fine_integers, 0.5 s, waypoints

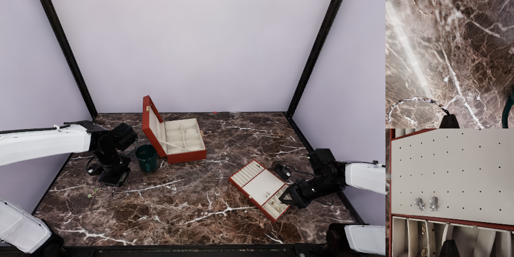R 176 -314 28, 16 52 -84, 56 -75 -35, 2. L 218 250 75, 6 -5 -100, 98 -21 7, 2. Camera -166 5 652, 76 0 -65, -1 -100 0
17574,-31378,2815,-25297,-7311,-4206,212,21755,24974,7463,23908,19251,252,246

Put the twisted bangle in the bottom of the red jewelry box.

17821,-31759,2647,-25530,-7228,-4198,0,21759,24626,16287,23037,17477,1076,0
